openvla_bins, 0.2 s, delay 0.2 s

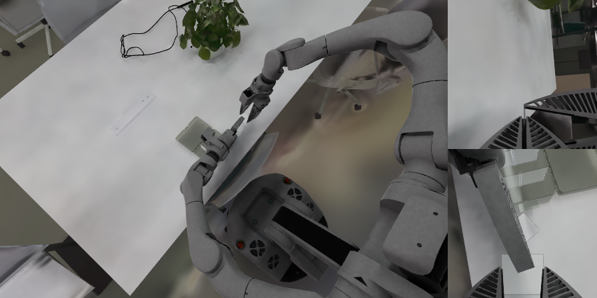R 100 -151 1058, -25 45 86, -59 -77 23, 43. L 81 -135 1061, 52 -68 52, 26 -45 -85, 1. Camera 1093, 0 -29 -96

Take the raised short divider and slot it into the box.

127 127 128 128 128 128 130 128 128 128 128 128 128 0
